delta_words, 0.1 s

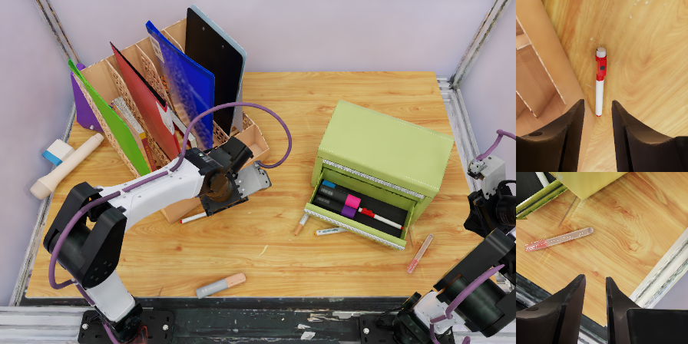R 455 825 366, -34 81 47, 82 1 57, 21. L -113 900 446, 9 96 27, 37 22 -90, 26. Camera 972, -1 86 51, 100 1 0

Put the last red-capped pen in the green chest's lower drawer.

R right 0 tipaway 0 open 1 L left 8 down 12 away 3 ccw 1 tipleft 2 close 1
